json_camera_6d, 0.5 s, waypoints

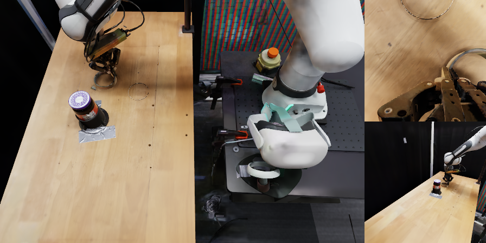R -269 -188 912, 20 60 77, -76 60 -27, 4. Camera 745, 0 -46 -89
{"arm": {"position": [-0.269, -0.188, 0.912], "rotation": [0.621, 0.532, -0.575, -0.758, 0.595, -0.267], "gripper": 0.004}}

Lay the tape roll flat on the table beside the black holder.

{"arm": {"position": [-0.278, -0.172, 0.898], "rotation": [0.621, 0.510, -0.595, -0.761, 0.576, -0.300], "gripper": 0.000}}
